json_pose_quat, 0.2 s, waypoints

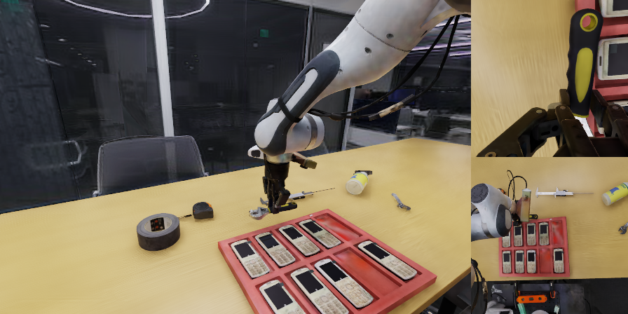R 609 66 82, 1 0 -100, -99 10 -1, 25. Camera 67 458 473, 86 -40 -31, -42 -91 0
{"arm": {"position": [0.609, 0.066, 0.082], "rotation": [0.006, -0.669, 0.743, -0.004], "gripper": 0.025}}

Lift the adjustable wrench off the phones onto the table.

{"arm": {"position": [0.684, 0.055, 0.050], "rotation": [-0.003, -0.669, 0.743, 0.004], "gripper": 0.010}}
